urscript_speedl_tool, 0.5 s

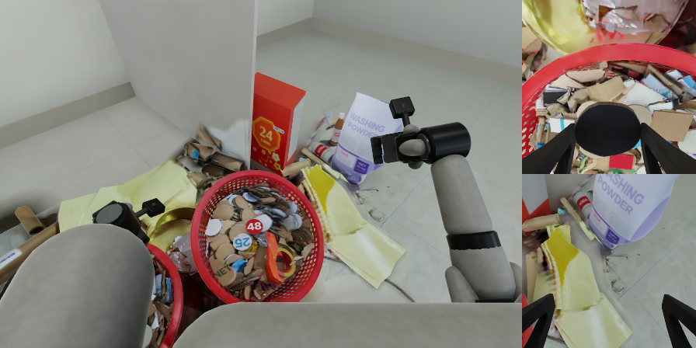R 346 437 526, 13 65 75, 98 -22 2, 89. L -339 628 345, -5 99 10, 75 10 -65, 52. Base. Camera 914, 0 72 70, 100 0 0

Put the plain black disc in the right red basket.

speedl(in_tool([0.000, 0.000, 0.000, 0.00, 0.00, 0.00]), a=5) # right
rq_move(4) # right
speedl(in_tool([0.170, 0.066, -0.149, 0.13, 0.04, 0.24]), a=5) # left
rq_move(126) # left
set_base([0.000, 0.000, 0.000])
